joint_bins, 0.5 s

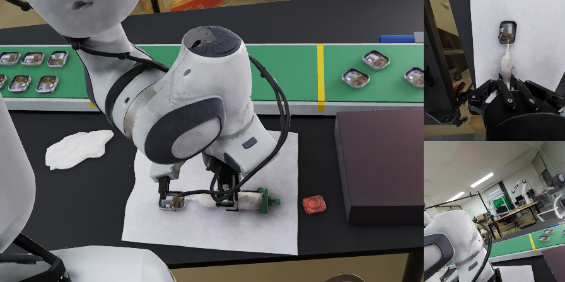R joints 10 16 -20 -157 38 170 45, 354 -116 22, 0 0 -100, 100 -3 0, 27. Camera -123 -204 748, 63 14 -76, 9 -99 -11

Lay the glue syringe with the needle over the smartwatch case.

128 129 128 129 128 128 127 175
